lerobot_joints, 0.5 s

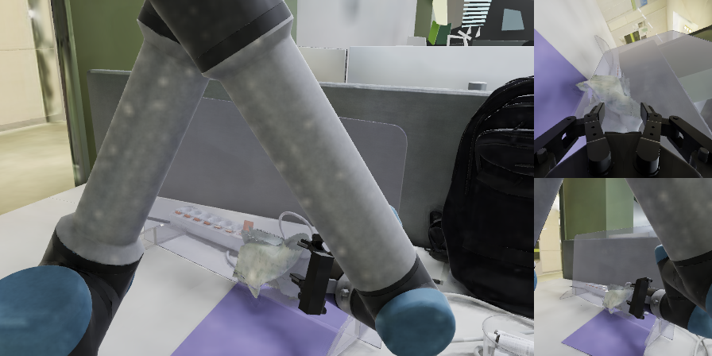R joints -244 -64 122 -77 -28 -234, 456 -128 137, 59 79 -15, 36 -9 93, 53. Camera -283 -409 555, 86 41 -31, 43 -90 0
{"j1.pos": -243.6, "j2.pos": -63.6, "j3.pos": 121.7, "j4.pos": -76.5, "j5.pos": -28.1, "j6.pos": -233.8, "grip.pos": 62}

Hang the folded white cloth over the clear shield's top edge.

{"j1.pos": -243.2, "j2.pos": -62.3, "j3.pos": 121.6, "j4.pos": -77.6, "j5.pos": -27.8, "j6.pos": -233.6, "grip.pos": 62}
